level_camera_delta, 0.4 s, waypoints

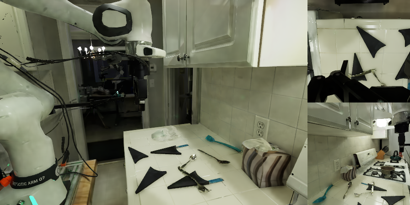R -56 140 524, -5 100 -2, -23 0 97, 89. Camera 462, -1 23 97, 100 4 0

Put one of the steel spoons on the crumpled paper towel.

R506525504501497500456
